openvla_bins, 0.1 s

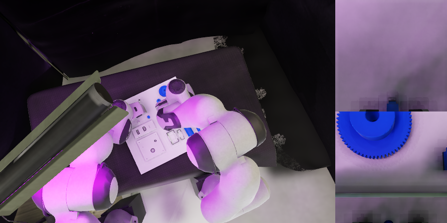R 36 -41 1259, -1 21 98, 90 -43 10, 26. L -197 47 1243, 0 22 98, 89 -45 10, 24. Camera 1257, 0 -21 -98

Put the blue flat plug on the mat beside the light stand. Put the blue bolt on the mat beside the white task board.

128 128 128 128 128 128 35 128 128 128 128 128 128 0
